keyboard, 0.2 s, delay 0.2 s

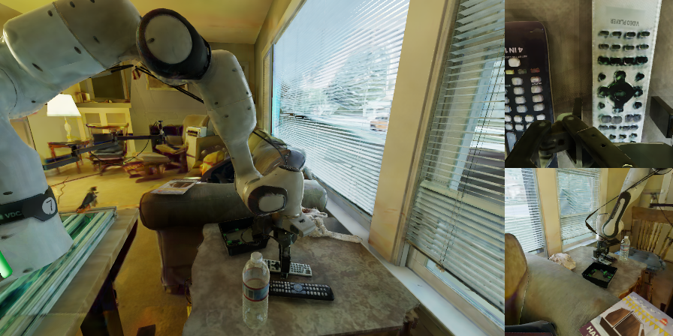R 109 505 557, 0 100 0, 8 0 100, 68. Camera 520, 0 28 96, 100 -2 0

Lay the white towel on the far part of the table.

> d1 r24 w2 x1
